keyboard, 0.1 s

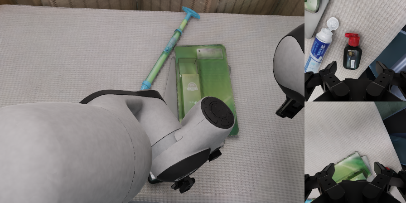R 307 554 280, 0 100 0, -50 0 -87, 85. L 40 761 159, -23 97 -11, 45 0 -89, 85. Camera 840, 0 90 44, 100 0 0

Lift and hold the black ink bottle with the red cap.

L> a1 f5 w2 e2 x13
